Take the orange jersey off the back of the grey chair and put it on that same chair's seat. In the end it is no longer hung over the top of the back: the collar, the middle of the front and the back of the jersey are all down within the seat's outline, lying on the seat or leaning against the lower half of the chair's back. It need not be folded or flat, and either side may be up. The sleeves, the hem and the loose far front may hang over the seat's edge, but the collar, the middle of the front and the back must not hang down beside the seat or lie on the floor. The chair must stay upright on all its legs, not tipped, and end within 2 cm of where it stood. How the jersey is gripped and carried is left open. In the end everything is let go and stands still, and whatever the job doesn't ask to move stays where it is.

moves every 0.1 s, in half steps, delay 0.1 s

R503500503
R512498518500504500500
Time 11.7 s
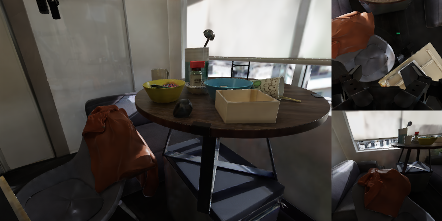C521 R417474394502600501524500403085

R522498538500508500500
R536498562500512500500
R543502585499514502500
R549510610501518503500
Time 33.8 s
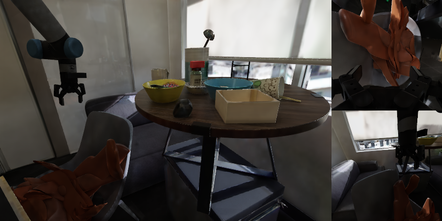C521 R379562452491599487448484416085

R499496502
R499496502
R499496502
R499496502
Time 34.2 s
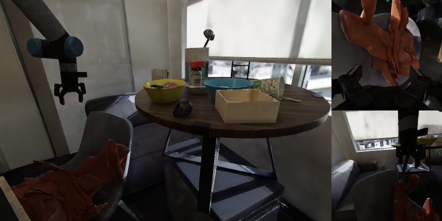C521 R379562452491599487448484416085

hold
hold
hold
hold
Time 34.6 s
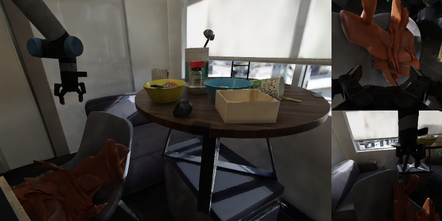C521 R379562452491599487448485416085

hold
hold
hold
hold
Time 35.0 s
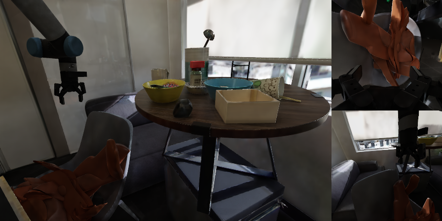C521 R379562452492599487448485416085

done
